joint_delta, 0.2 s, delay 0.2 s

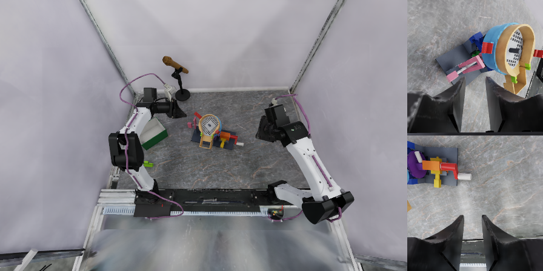R joints 19 63 72 -63 8 32, 240 -225 245, 59 5 -81, -19 -96 -20, 26. L joints -2 100 79 -28 57 10, 401 152 208, 34 -85 -42, -68 -52 51, 27. Camera -173 0 971, 50 5 -87, 1 -100 -5

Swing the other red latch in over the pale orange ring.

R386384394554412260501 L488562552519591517501
